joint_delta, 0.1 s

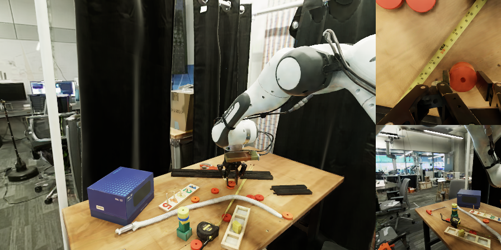R joints -19 42 -7 -98 6 138 9, 599 -287 29, -3 1 -100, 61 79 -1, 36. Camera 123 463 531, 69 -68 -25, -70 -71 -1

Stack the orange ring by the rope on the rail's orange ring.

R501500502486503530498465
